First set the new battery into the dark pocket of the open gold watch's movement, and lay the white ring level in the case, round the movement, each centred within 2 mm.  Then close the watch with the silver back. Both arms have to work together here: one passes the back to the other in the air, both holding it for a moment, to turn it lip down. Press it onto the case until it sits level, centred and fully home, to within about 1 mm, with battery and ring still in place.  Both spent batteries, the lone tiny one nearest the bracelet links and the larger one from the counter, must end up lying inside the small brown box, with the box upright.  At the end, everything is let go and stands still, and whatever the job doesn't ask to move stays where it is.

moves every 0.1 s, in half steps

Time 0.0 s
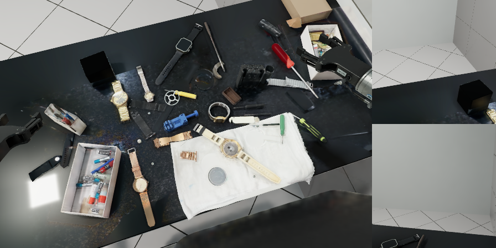C568 R576634352450530581585502552063e601622236 L419632305499558582600497503063e448620211

R476508490485504493495
R454514481473506487495
R442516477471504480495e513498523
R446516480471506480495e519496544
R449514481471504478495
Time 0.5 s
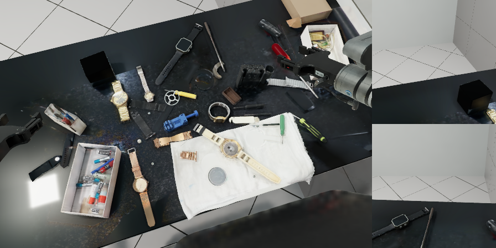C568 R564638347459555573589506545055e601622243 L419632305499558582600497503063e448620211

R449514481471504478495
R444514479471504480495
R440514478470504482495e485474615
R435512479472504482495e479464613
R442514483475502481495
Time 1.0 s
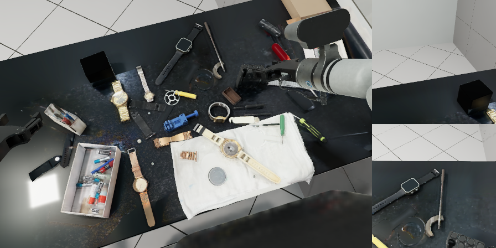C568 R550643341472577557592505539048e596618267 L419632305499558582600497503063e448620211

R437516481481500487495
R432518477488500492495
R444516479491500495495e479480533
R444516479491500495495e484476535
R445518482492500493495
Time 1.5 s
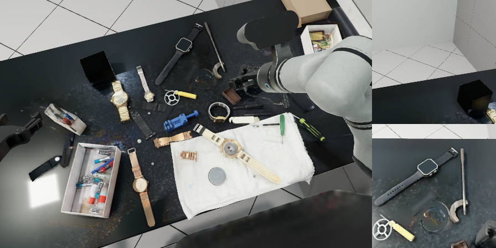C568 R534649335480586546593502536039e585612280 L419632305499558582600497503063e448620211

R449516483493500496495
R446518480493500496495
R440522478491502495495e466474527
R444518479492500497495e477470530
R450514486493498496495
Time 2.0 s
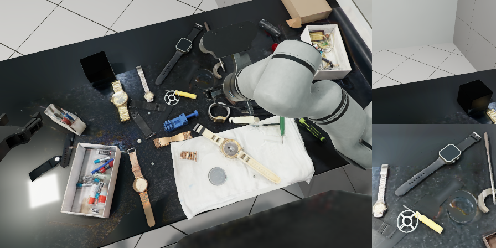C568 R522653331483590541594502535032e576608284 L419632305499558582600497503063e448620211

R447518482493500496495
R442516479493498496495
R468508487497500497495e484474522
R473506491498500499495e496472526
R478508497497500497495
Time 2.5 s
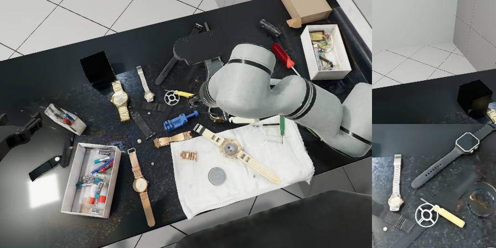C568 R512657327487592536594501534023e569603288 L419632305499558582600497503063e448620211

R475506494496500499495
R476506490496500499495
R482506492496500499495e493478515
R482504492e498476518
R487502500
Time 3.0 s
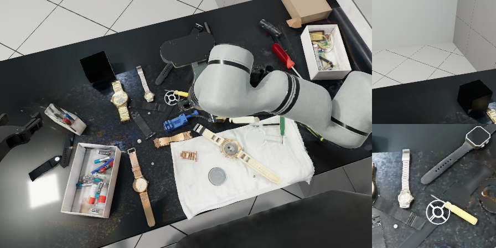C568 R507659325488594533594500533016e565598290 L419632305499558582600497503063e448620211

R488504498
R487504496498500499500
R489502494e494480511
R493500496e500484513
hold
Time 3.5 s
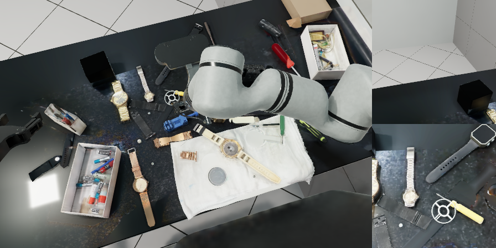C568 R504660324488594532594500533016e564596291 L419632305499558582600497503063e448620211

hold
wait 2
R472514508502492501495
R447526514504484501495
R445524507505484504495
R445526507505482504495
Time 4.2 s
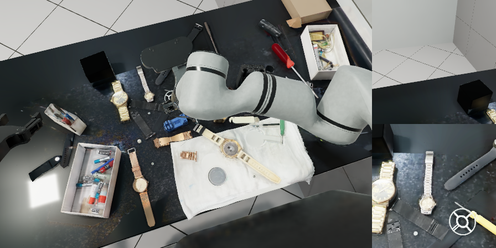C568 R497664327485593534591500541010e560595290 L419632305499558582600497503063e448620211

R439532512506480502500e473482499
R444524509505484504500e474478502
R451518509503486503495
R459522510504488501495
R460520501503488503500
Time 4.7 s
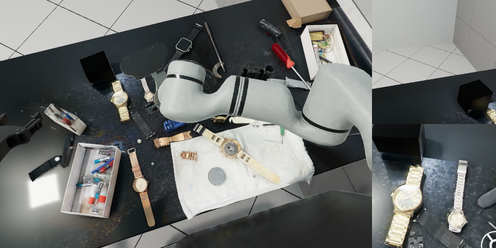C568 R484671330478591535584500554000e553591289 L419632305499558582600497503063e448620211

R467516498501490503500
R477514501500494500500
R480512498499496502509e484484499
R482510496499496502500e489486501
R489508503
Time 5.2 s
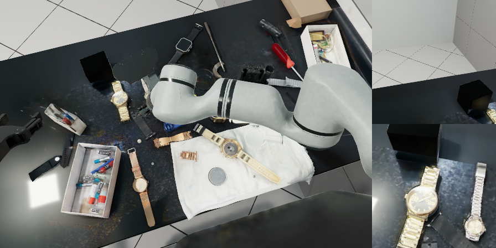C568 R479674331476591534582500558000e549589287 L419632305499558582600497503063e448620211

R487508502502498501500
R484510497
R486510498500496500500
R489506496
R492504493
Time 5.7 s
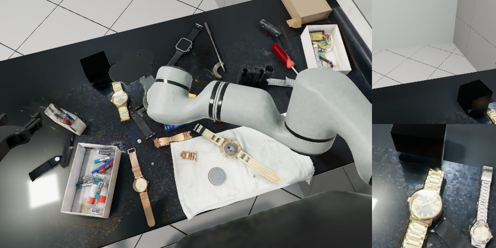C568 R477676332475590535581500559000e546589285 L419632305499558582600497503063e448620211

R496502494e503494505
R499502496e504494508
hold
hold
hold
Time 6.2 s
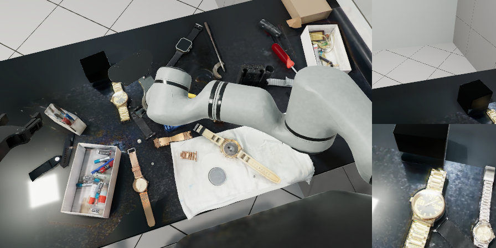C568 R476676331475590535581500559000e545588285 L419632305499558582600497503063e448620211

hold
hold
hold
hold
hold
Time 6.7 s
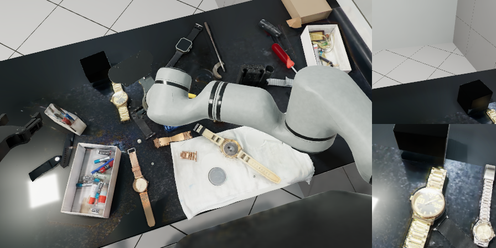C568 R476676331475590534581500559000e545588286 L419632305499558582600497503063e448620211

R496508501
R494514498
R490514492
R490512492
R494508494
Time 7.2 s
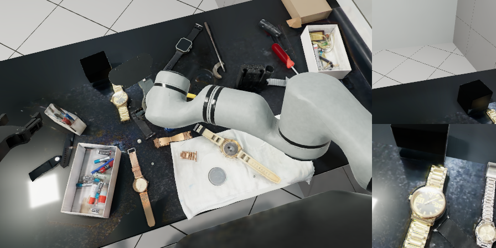C568 R475679331475590535581500559000e543588283 L419632305499558582600497503063e448620211

R496510494
R497514497
R496510494
R494504494
R497500497
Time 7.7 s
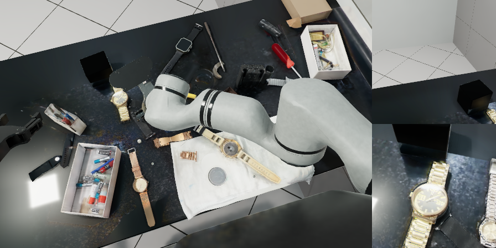C568 R475681331475590535581500559000e541588281 L419632305499558582600497503063e448620211

Re504496508
hold
hold
hold
hold
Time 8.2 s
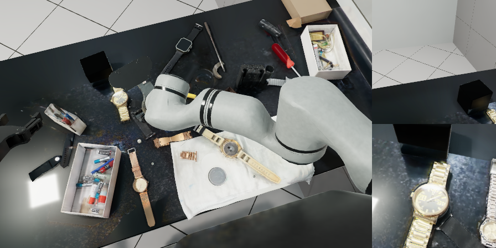C568 R475681331475590535581500559000e541588282 L419632305499558582600497503063e448620211

hold
R501502498
R498502499
hold
hold
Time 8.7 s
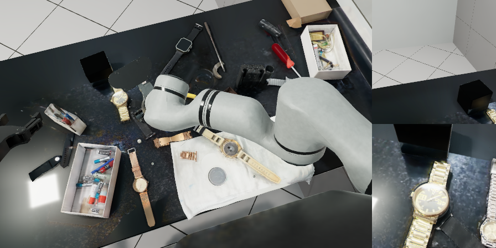C568 R475681331475590535581500559000e541588281 L419632305499558582600497503063e448620211

hold
hold
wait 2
R504500495
R508500490
R515500494
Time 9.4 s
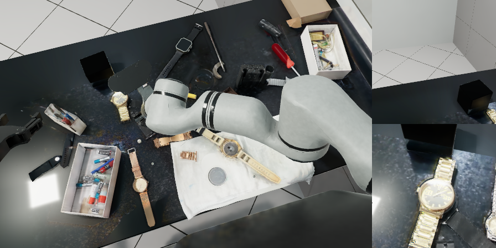C568 R475681328474590534580501559000e543588283 L419632305499558582600497503063e448620211

R516500497
R515500494
R515500492
R518500491
R518502491e519492519
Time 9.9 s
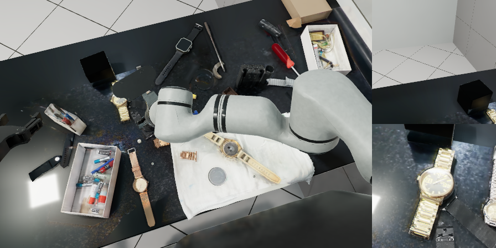C568 R477681325474590534580501559000e548590286 L419632305499558582600497503063e448620211

R517502493e516490520
R516500489
R513490494499500497514
R509480503497498497506
R504472508489496490510
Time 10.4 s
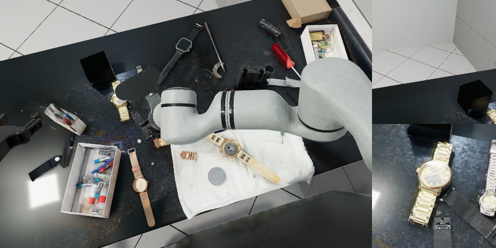C568 R480679323476592531579500561008e550587289 L419632305499558582600497503063e448620211

R503472505480494483507
R498482499486498491507
R495494490
R499500496
Re494492498
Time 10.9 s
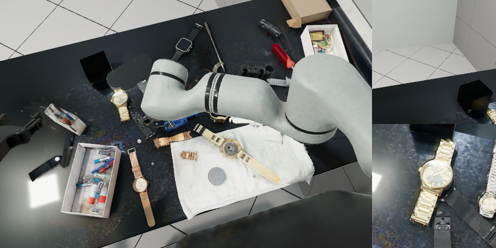C568 R480677322481595523578501562014e544583287 L419632305499558582600497503063e448620211

hold
R500496506
R503498505
hold
hold
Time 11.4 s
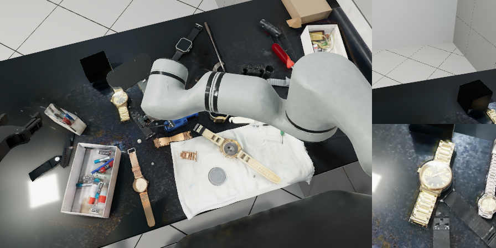C568 R480676323481595524578500562014e544582287 L419632305499558582600497503063e448620211

hold
hold
hold
hold
R503508497499500497500
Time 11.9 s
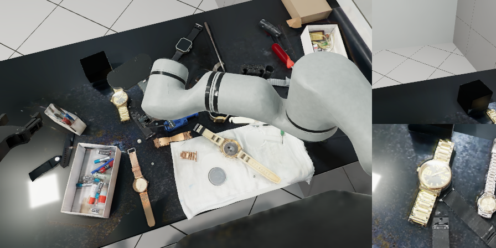C568 R480677323481595524578500562014e544582287 L419632305499558582600497503063e448620211

R504514495
R502516488
R503516491
R508514496498500499500
R503514497
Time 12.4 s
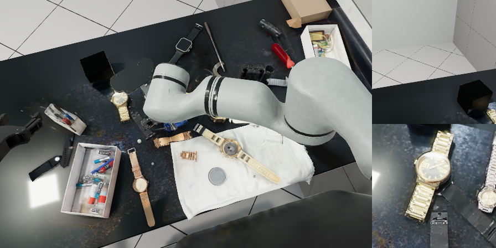C568 R481680322482596523579500562014e544583286 L419632305499558582600497503063e448620211

R501516496
R498512493
R498506493
R500504494
R500504494
R502504494
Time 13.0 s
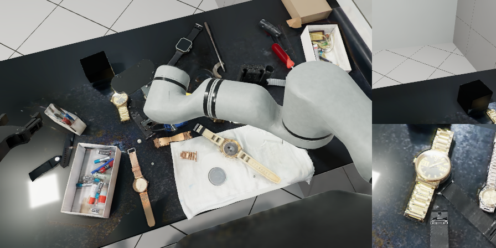C568 R481681322482596523579500562014e543584285 L419632305499558582600497503063e448620211

R502504494
R501504496e495494496
R501504496e493494496
R501504496
R501504496
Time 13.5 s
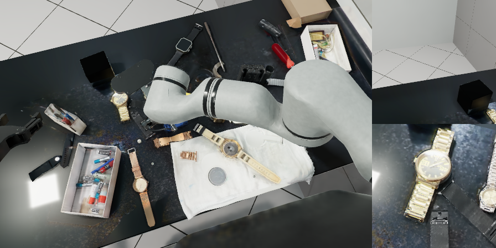C568 R481681322482596523578500562014e543583286 L419632305499558582600497503063e448620211

R502504494
R502504494
R501504496
R501504496
R502504494
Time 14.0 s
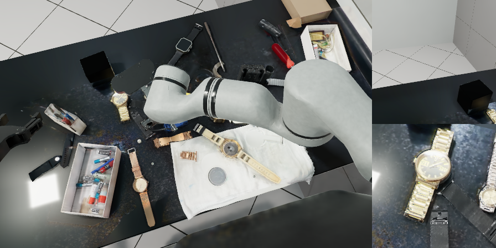C568 R481681322482596523579500562014e543583286 L419632305499558582600497503063e448620211

R502504494
R501504496
R501504496
R502504494
R502504494
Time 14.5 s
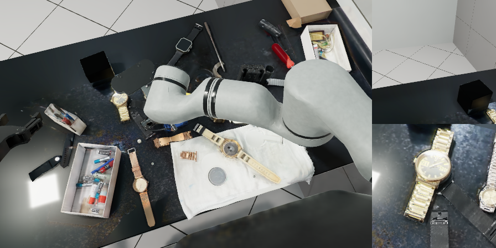C568 R481681322482596523579500562014e543583286 L419632305499558582600497503063e448620211

R501504496
R501504496
R502504494
R502504494
R501504496
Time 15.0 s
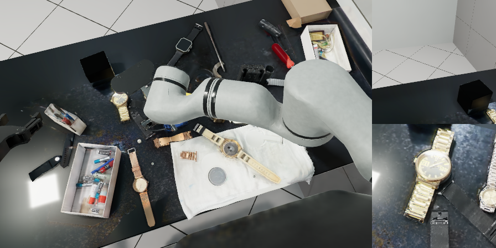C568 R481681322482596523578500562014e543583286 L419632305499558582600497503063e448620211

R501504496
R502504494
R502504494
R501504496
R501504496
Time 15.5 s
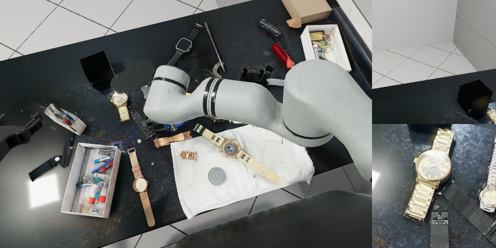C568 R481681322482596523578500562014e543583286 L419632305499558582600497503063e448620211

R502504494
R502504494
R501504496
R501504496
R502504494
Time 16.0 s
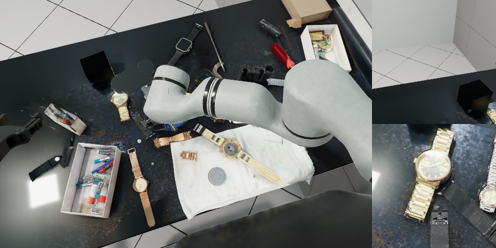C568 R481681322482596523579500562014e543583286 L419632305499558582600497503063e448620211

R502504494
R502504494
R501504496
R501504496
R502504494
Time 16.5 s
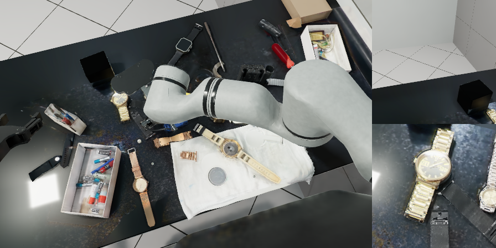C568 R481681322482596523579500562014e543583286 L419632305499558582600497503063e448620211

R502504494
R502504494
R501504496
R501504496
R502504494
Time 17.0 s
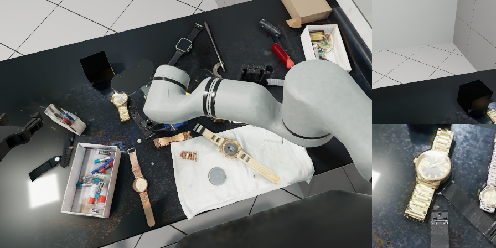C568 R481681322482596523579500562014e543583286 L419632305499558582600497503063e448620211

R502504494
R502504494
R502504494
R501504496
R502504494498500499495
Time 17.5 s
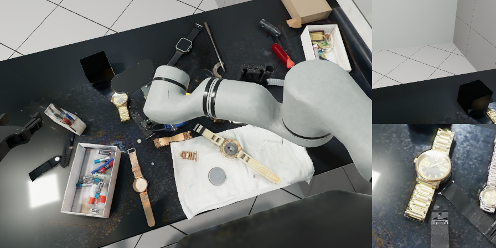C568 R481681322482596523578500562014e543583286 L419632305499558582600497503063e448620211

R502504494498500499495
R502504494498498499495
R501502496498500499495
R501502496498500499495
R499500497501500498495
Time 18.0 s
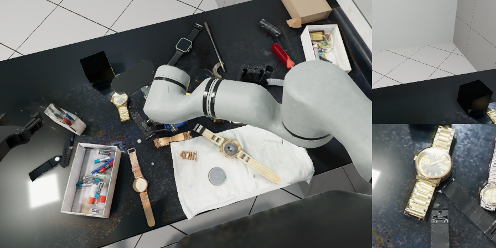C568 R481681322482596522578500562005e543583285 L419632305499558582600497503063e448620211

R499500497500500500495
R499500497500500500495
R503500503500500500509
R503500505
R504500506
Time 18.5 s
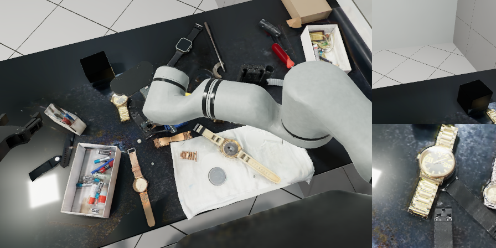C568 R481681321482596522578501562005e543583285 L419632305499558582600497503063e448620211

R503500505
R503500505
R503500503
hold
hold
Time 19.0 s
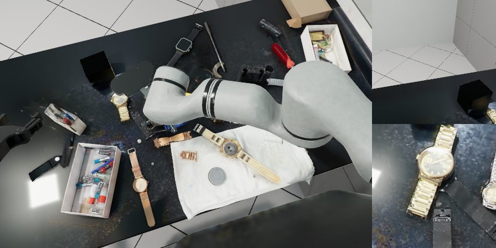C568 R481681321482596522578501562005e543583285 L419632305499558582600497503063e448620211

hold
R501484503
R501468503
R508454501498506499500
R520452498496514499500
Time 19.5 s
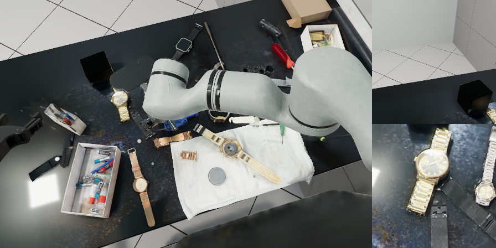C568 R483675320484596521581501559005e546581289 L419632305499558582600497503063e448620211

R537468495492524499500
R549488491489532501500
R557496487487534500500
R555498487488534498500
R555498487486536498500
